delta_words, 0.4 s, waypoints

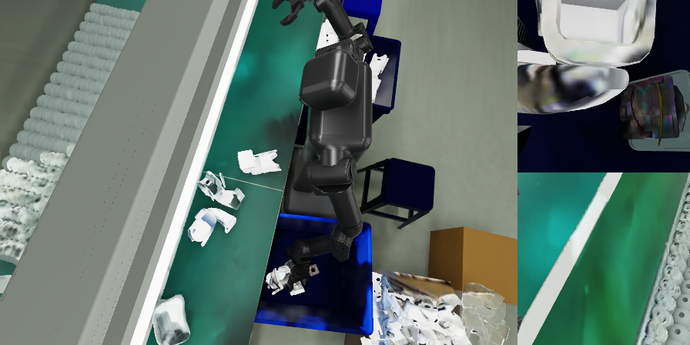R 74 988 1068, -77 58 -27, -34 -2 94, 94. L 210 1542 -157, 3 81 -58, 93 19 31, 66. Camera 1602, 0 96 30, 100 0 0

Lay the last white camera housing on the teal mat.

L left 1 down 9 near 6 close 40
